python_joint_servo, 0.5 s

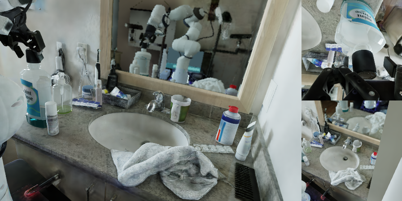R joints 16 -49 36 -159 24 140 10, 289 307 254, 43 17 -89, -37 93 0, 70. Camera -52 -369 400, 81 45 -37, 52 -85 11
arm.servo_j([0.283, -0.863, 0.635, -2.773, 0.414, 2.447, 0.172])
arm.gripper.move(0.070)

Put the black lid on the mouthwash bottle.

arm.servo_j([0.275, -0.881, 0.628, -2.764, 0.403, 2.425, 0.172])
